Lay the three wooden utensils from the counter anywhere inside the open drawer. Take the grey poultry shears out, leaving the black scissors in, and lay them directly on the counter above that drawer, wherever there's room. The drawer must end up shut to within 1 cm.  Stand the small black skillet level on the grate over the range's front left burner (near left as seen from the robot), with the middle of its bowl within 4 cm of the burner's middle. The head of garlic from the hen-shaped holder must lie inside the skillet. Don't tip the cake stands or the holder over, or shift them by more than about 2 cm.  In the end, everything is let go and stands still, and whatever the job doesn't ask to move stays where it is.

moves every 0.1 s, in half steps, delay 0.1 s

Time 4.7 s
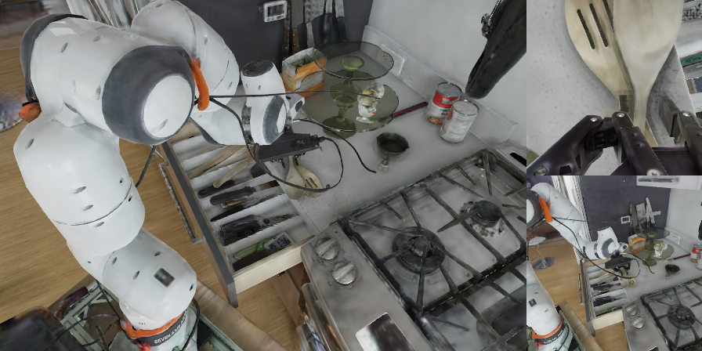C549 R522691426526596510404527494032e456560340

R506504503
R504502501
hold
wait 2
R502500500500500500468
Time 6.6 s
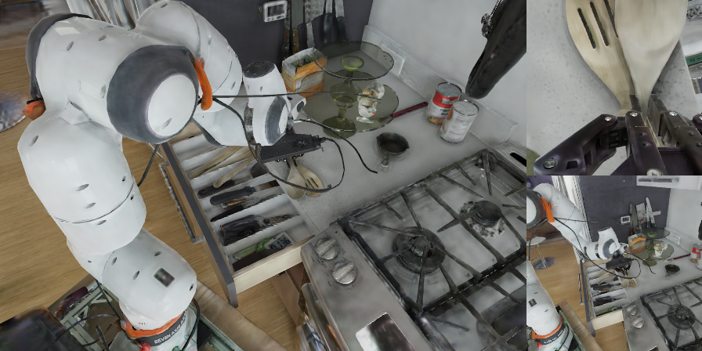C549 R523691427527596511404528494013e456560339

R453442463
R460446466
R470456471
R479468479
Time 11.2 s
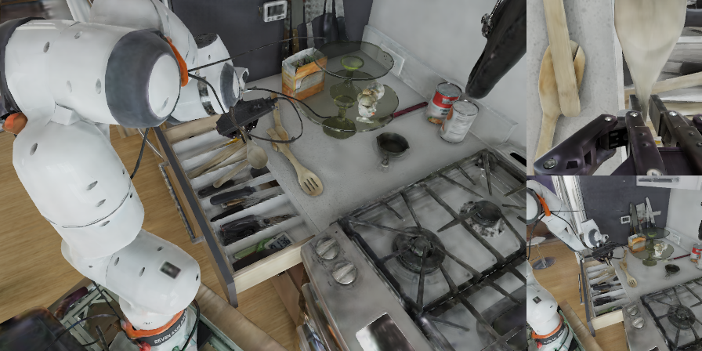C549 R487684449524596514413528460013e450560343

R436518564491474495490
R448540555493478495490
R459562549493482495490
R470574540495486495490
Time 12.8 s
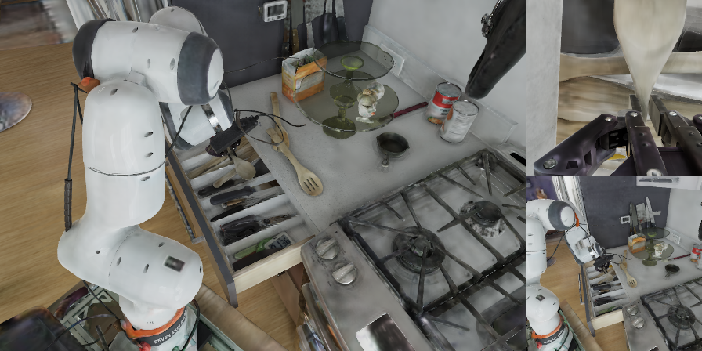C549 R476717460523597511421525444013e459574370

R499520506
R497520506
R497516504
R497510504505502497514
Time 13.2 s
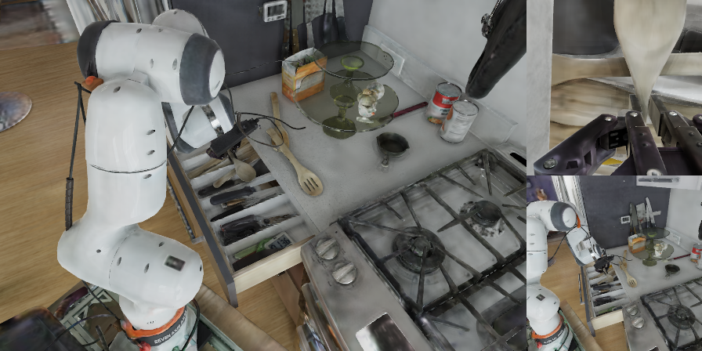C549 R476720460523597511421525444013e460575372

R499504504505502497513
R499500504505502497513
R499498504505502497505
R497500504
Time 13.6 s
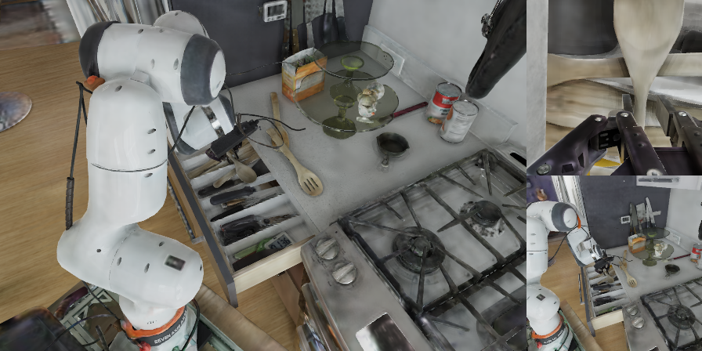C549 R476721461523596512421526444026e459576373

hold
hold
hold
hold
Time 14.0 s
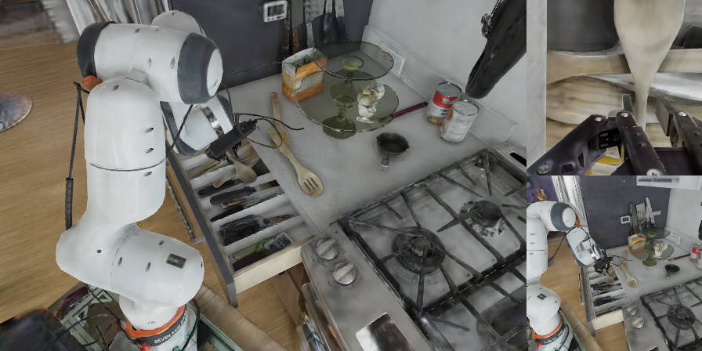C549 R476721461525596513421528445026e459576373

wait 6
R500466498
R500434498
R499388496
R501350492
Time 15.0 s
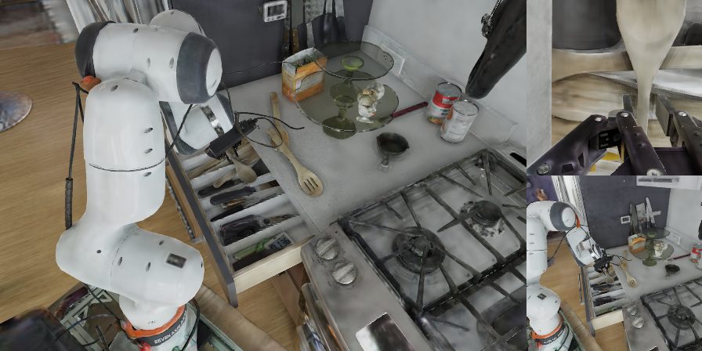C549 R476718463524596514421528446026e458575371

R512328475
R520324460494498501500
R550350432492502503519
R575378414491504507519
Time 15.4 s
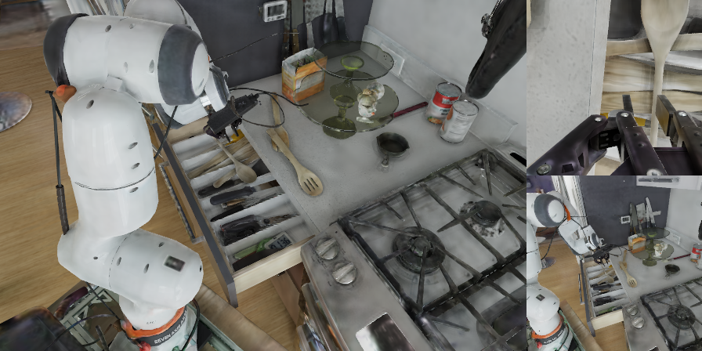C549 R478696464524596515420528447027e455567359

R584422405491504509516
R582454409493504509507
R575476414493502509500
R548488434493500507500
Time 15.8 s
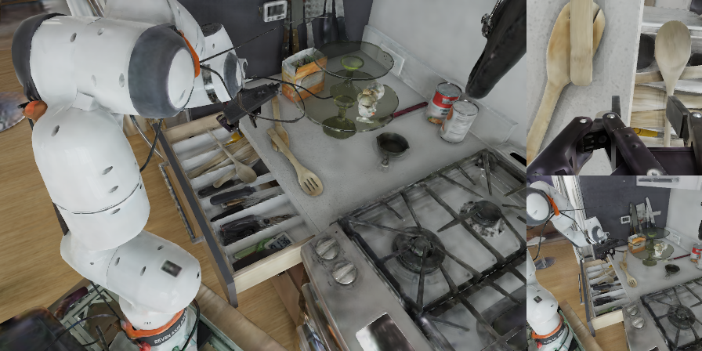C549 R492684454522597512417525451045e453562347

R545488440495500507500
R547486440495502509500
R560482434495502509500
R548482444495500507500
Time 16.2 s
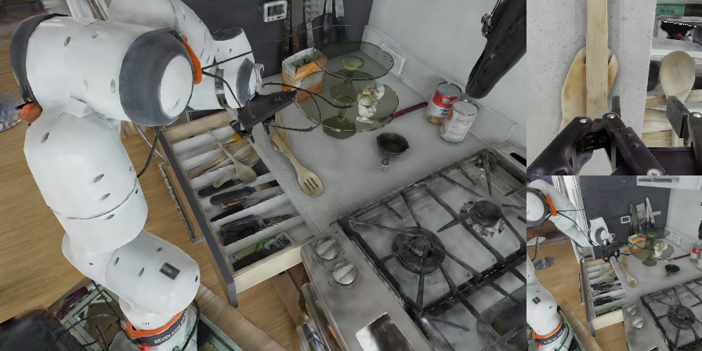C549 R503683446520598510414522453045e454561344

R551480443497502508500
R549480440497502510500
R556480433494502511500
R542482443495500509500
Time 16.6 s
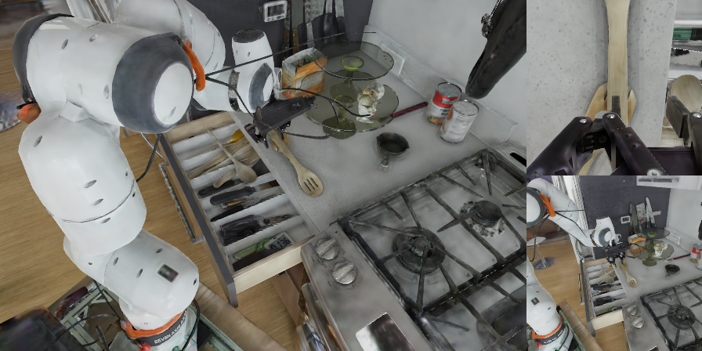C549 R513682439518598508412520456045e455560342

R546490446497500510500
R545498450497500510500
R545504454497500510500
R533520466497500510500
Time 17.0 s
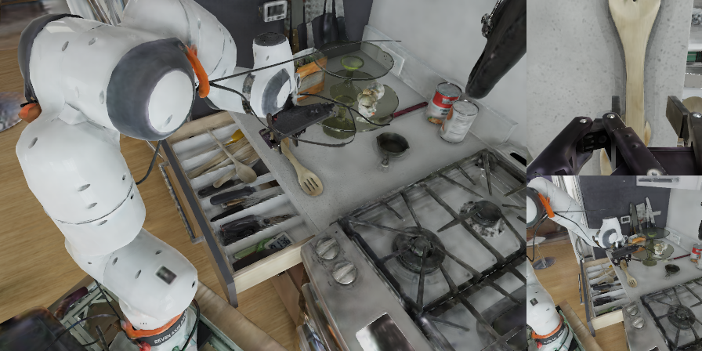C549 R522682432516598507411517458045e456560341

R517534482497498508500
R505544497497496508500
R501544504499494506500
R501534506501494504500
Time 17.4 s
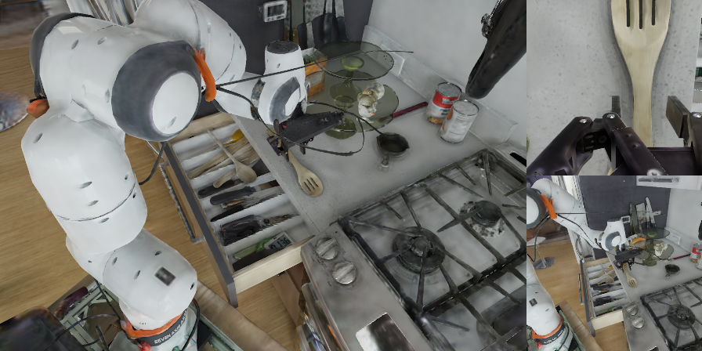C549 R525687430514599505410515459045e458561342

R503526507501494504500
R503520505501496504500
R503518505
R503518505
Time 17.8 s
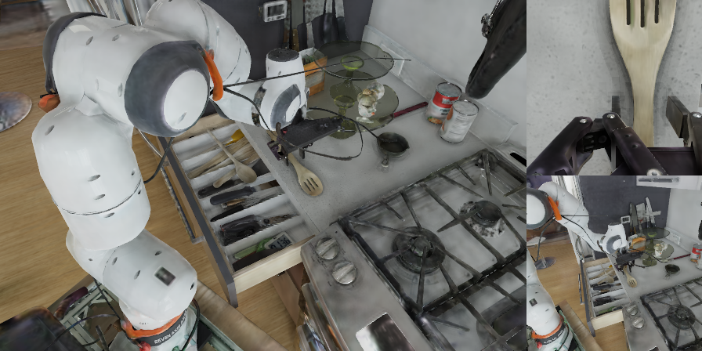C549 R525690430514599505410515458045e460562345

R503520505
R505520505
R503514505
R504508503
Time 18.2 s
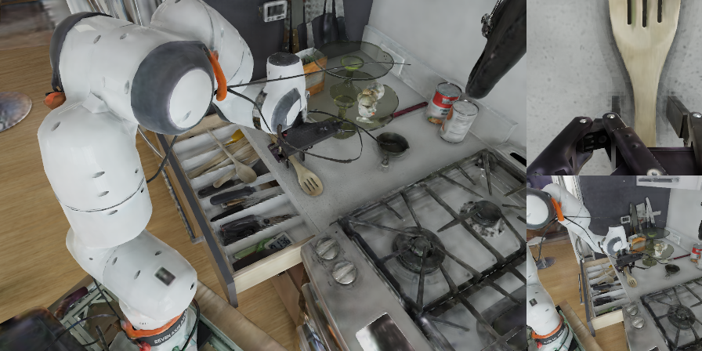C549 R525693430514599505410515458045e461562346

R504504503
R504500503
R503500505
R501500504
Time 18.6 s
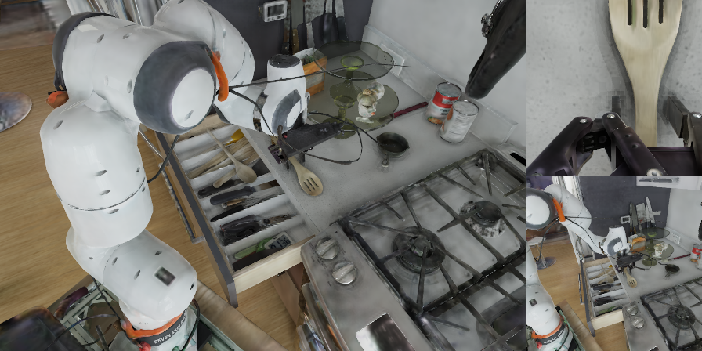C549 R525694430514599505410514458045e462563347

R501500504
R501500504
R499500504
R499500506
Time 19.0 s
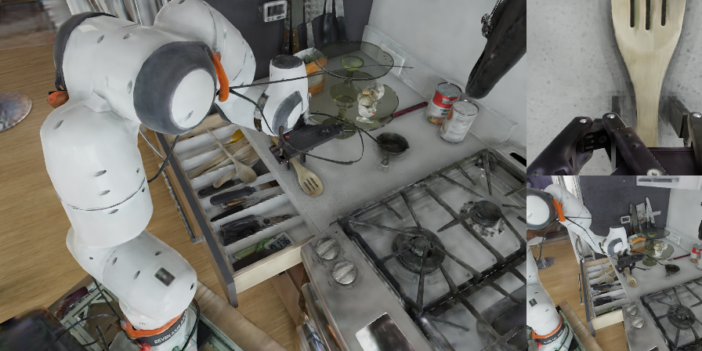C549 R526694430512599506411514457045e462563347

R497500506
R497500504
hold
hold
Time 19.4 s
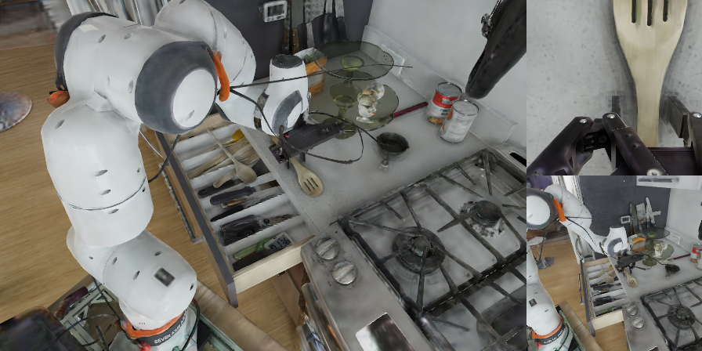C549 R525694431512599506411514457045e462563347

hold
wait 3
R500500500500500500460
R500500500500500500460
R500500500500500500460
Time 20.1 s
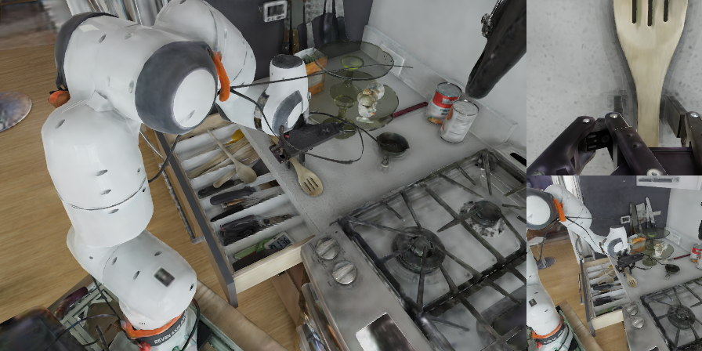C549 R526694431512599506411514457037e462563347

R500500500500500500468
R500500500500500500477
R500500500500500500477
R500500500500500500477
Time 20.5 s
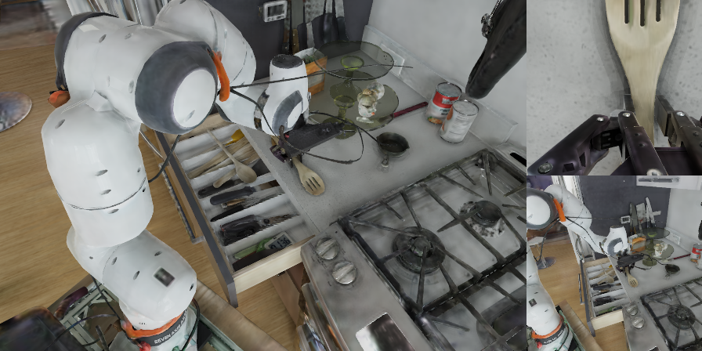C549 R526694431512599506411514457023e462563347

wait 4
R487484490
R475468480
R464454471
R455442461
R459450462
R467464465
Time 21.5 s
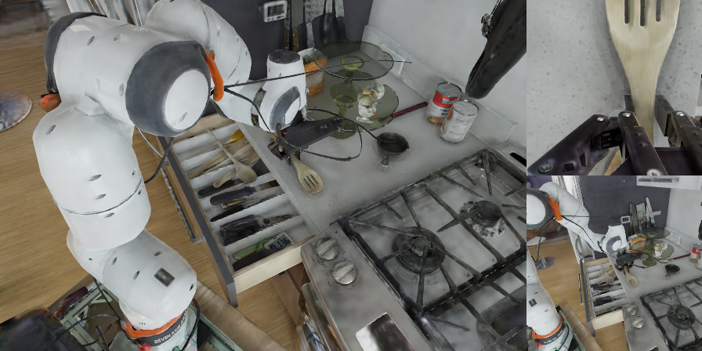C549 R523689430512599506411514456023e459561344

R474478472
R479490477
R481494479
R482494481
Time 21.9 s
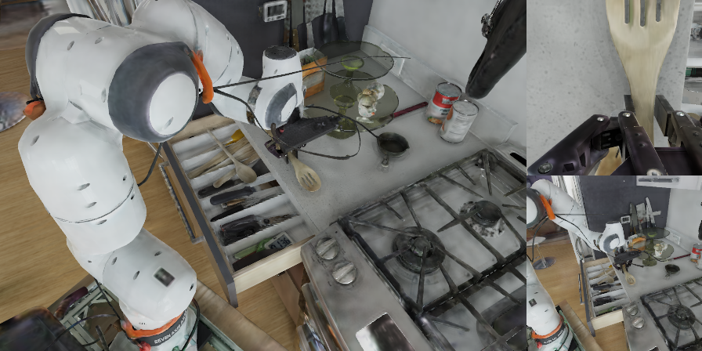C549 R522687428513599507411514456023e457560340

R486492486
R489492490
R493492495
R496496499
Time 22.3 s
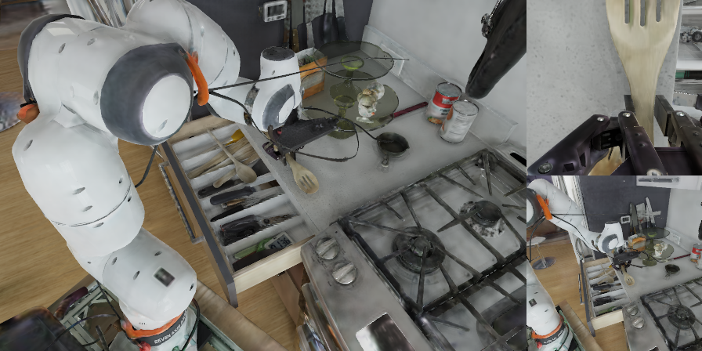C549 R520686426512599506411514456023e456560339

hold
hold
R504504503
R504504501
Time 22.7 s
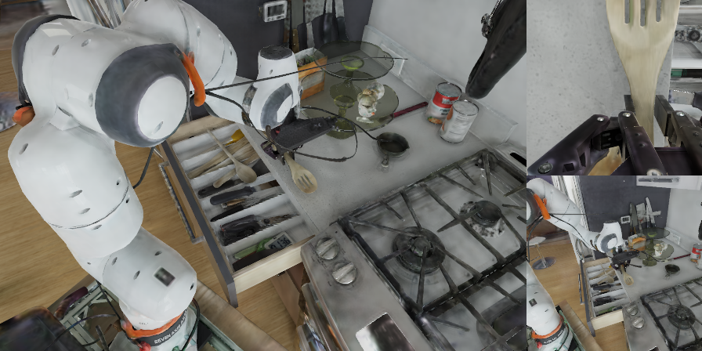C549 R519686426512599506411514457023e455559338

R504504501
R504504503
R504504503
R502504502
R502504502
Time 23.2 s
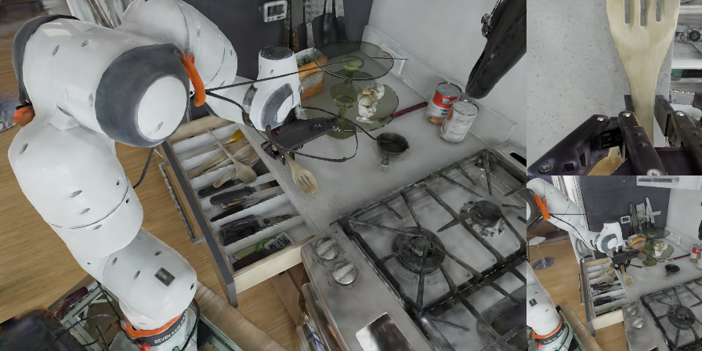C549 R519686426512599506411514457023e455559338

R502504502
R504504503
R504502503
R503500505
R503498505
R503498505
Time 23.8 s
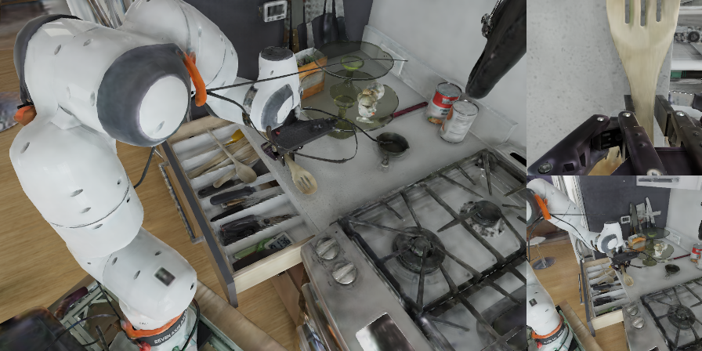C549 R519686426512599506411513457023e455559338

R503498505
R477498519
R451498531498496498490
R445498533
R432498537
R428498536496496497490
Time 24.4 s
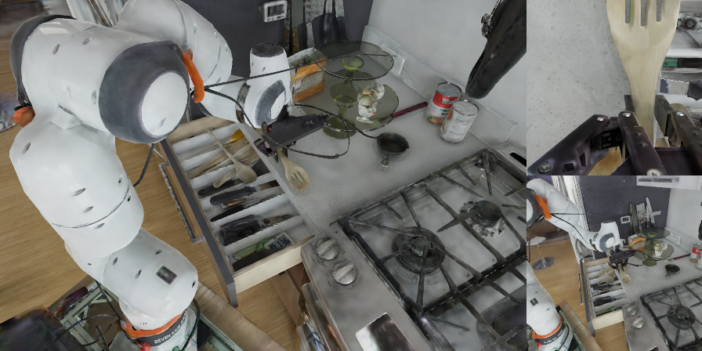C549 R513686430512599507411514456023e454559339

R422498537496496497490
R440496528496496497490
R437496530496496497490
R435496531494496497490
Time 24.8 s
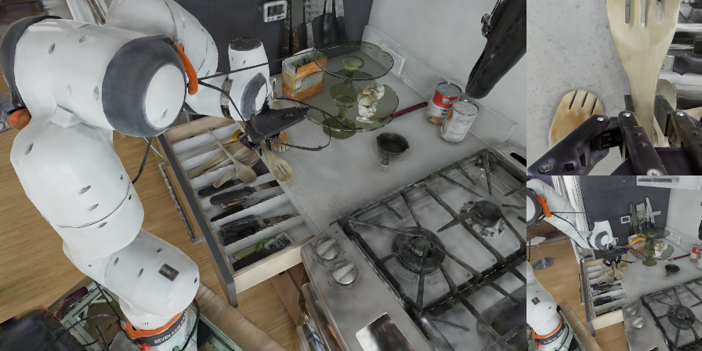C549 R502686436512599507412514454023e453559340

R426496536494496497490
R439498530494496497490
R439500532494496497490
R437500531494496497490
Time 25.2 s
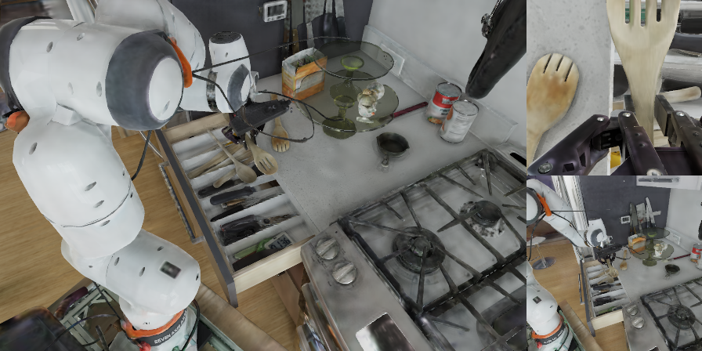C549 R490685442513599506414514451023e451560341

R428500538494496497490
R441500530494496497490
R439500534494496497490
R436502535494496497490
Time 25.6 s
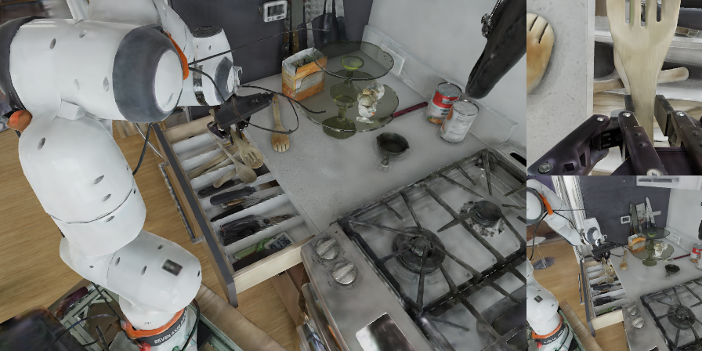C549 R479685448513599505415514449023e450560344

R428504540494496497490
R441504532
R447524531
R453544530496498497490
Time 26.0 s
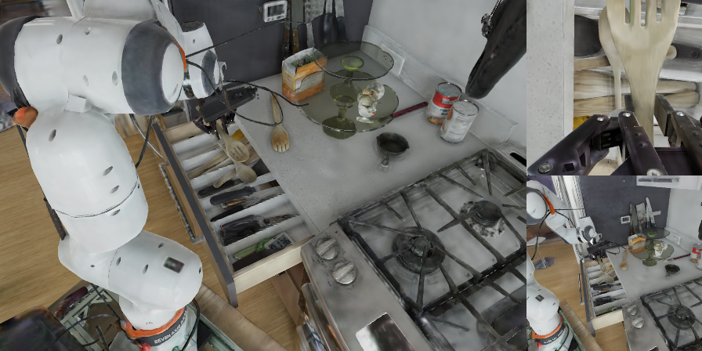C549 R469686453513599505416513448023e450562348

R451562531496498497490
R464552525
R477564523
R492574517
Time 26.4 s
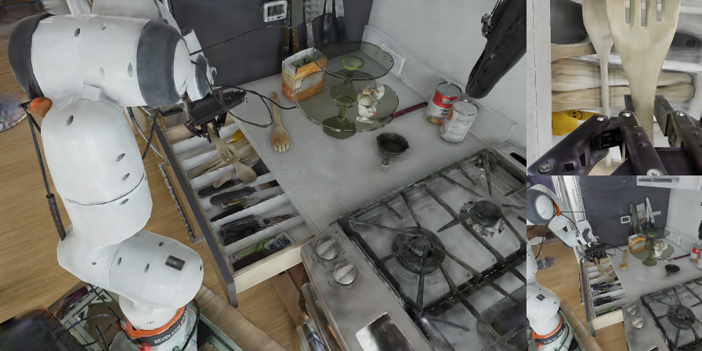C549 R463693455513599503416513447023e451564354

R500588514
R501576510
R503576508
R505568509
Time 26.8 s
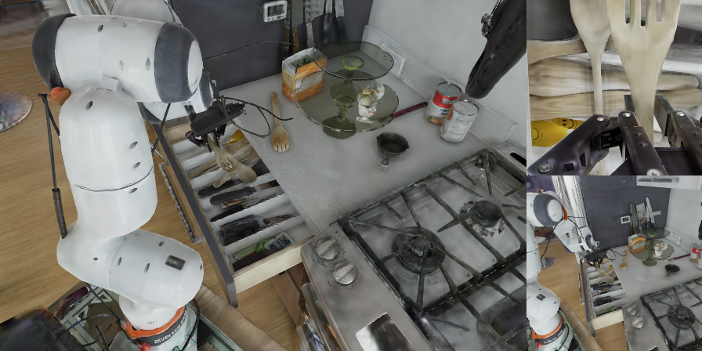C549 R462706456513599502416512447023e453568362

R505562511
R503556510
R501546510
R501538508
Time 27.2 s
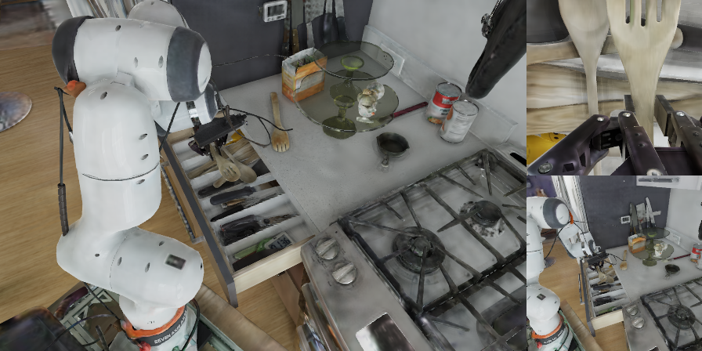C549 R463715456513599502416512447023e455572368

R501530508
R501524508
R501520508
R501518506
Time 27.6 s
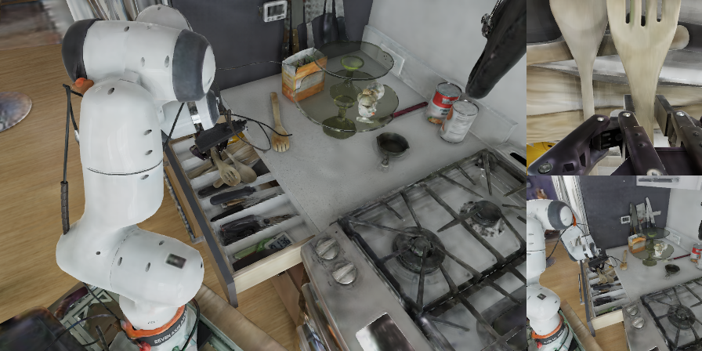C549 R463719457513599502416512447023e456574371

R501520506
R501518506
R499512506502498498514
R499506506502498498511
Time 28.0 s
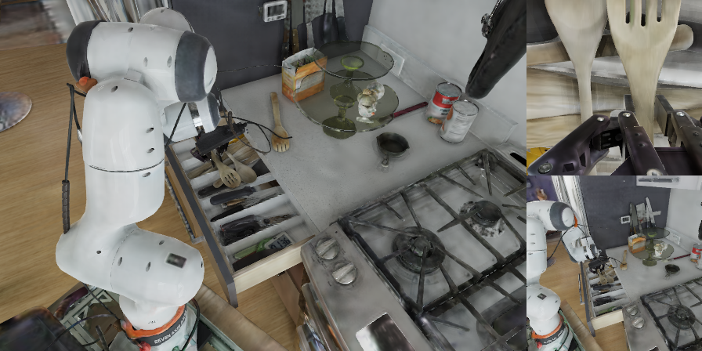C549 R463722457514599502416512447023e456575373

R499502506502498498511
R501500504
hold
hold
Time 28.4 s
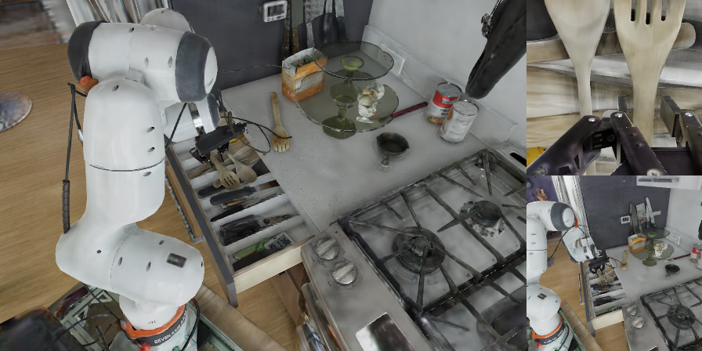C549 R463722457514599502417513446034e456576373

hold
hold
hold
hold
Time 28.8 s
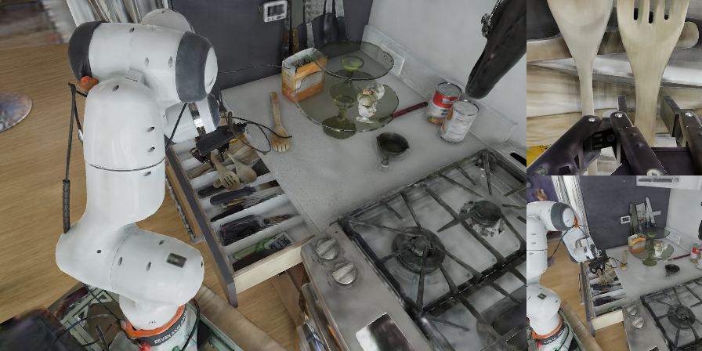C549 R463722458514599503417514446034e456575372

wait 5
R498464498
R498430498
R498384498
R497344492
R507322493496500499500
R519316495496502501500
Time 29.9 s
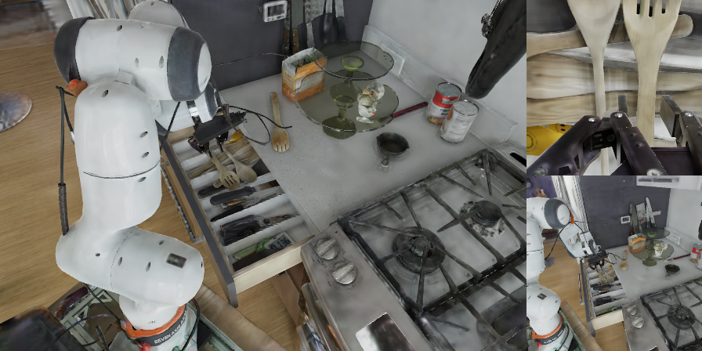C549 R463710460515599505416515448034e454571367

R548342515496510501513
R574372537493518503513
R582422548493520505510
R581462556493520507500
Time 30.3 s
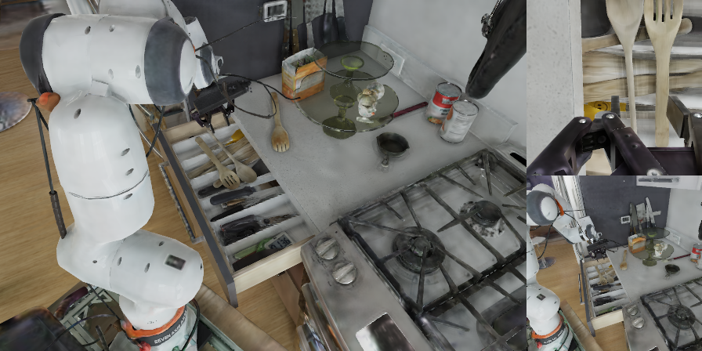C549 R471686464517598504412517455047e452565357

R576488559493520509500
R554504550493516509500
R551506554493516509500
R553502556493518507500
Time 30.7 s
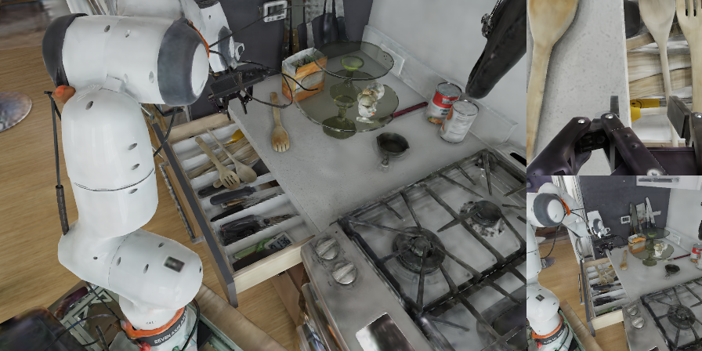C549 R483682471517598502408517464047e456568361

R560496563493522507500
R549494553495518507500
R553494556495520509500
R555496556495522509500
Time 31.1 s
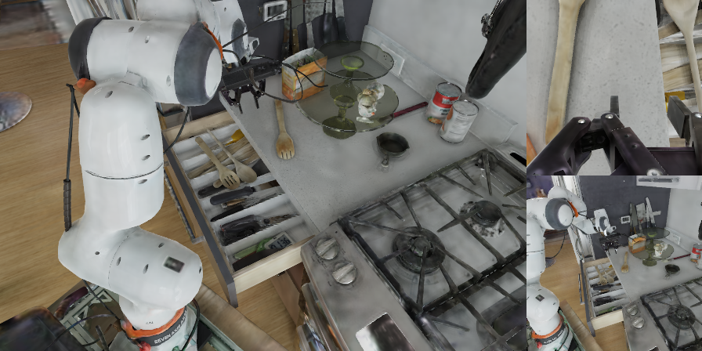C549 R492681478517598500405517472047e460573369

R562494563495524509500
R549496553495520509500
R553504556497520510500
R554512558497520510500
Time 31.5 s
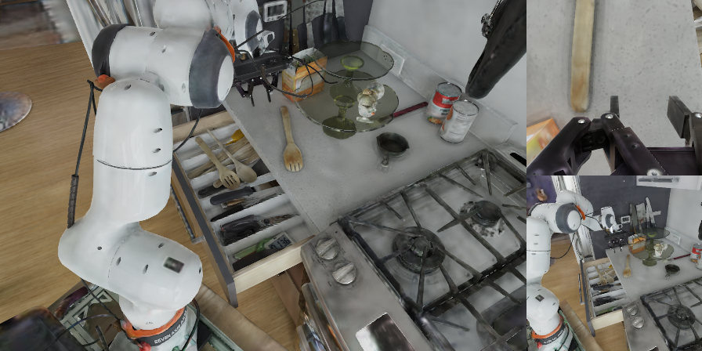C549 R503680486517599497403516483047e464580376

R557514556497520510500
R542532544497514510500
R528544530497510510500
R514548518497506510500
